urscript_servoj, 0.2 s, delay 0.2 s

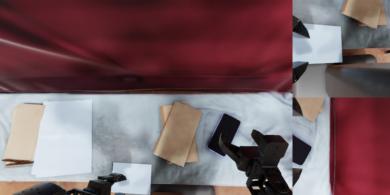R joints 43 -18 10 -116 -16 13 -14, 266 -224 135, 78 3 -62, 2 -100 -3, 90. L joints 12 63 -65 -117 -18 26 -10, 78 163 55, 13 -42 -90, -98 8 -18, 46. Camera 149 46 797, 33 5 -94, 2 -100 -4
servoj([0.7570, -0.3135, 0.1794, -2.0190, -0.2878, 0.2231, -0.2418]) # right
rq_move(13) # right
servoj([0.2130, 1.1016, -1.1264, -2.0453, -0.3157, 0.4573, -0.1789]) # left
rq_move(130) # left

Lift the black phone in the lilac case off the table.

servoj([0.6939, -0.2745, 0.2353, -1.9826, -0.3958, 0.2978, -0.4047]) # right
rq_move(15) # right
servoj([0.3432, 1.0603, -1.1945, -1.9831, -0.5422, 0.5046, 0.1657]) # left
rq_move(133) # left
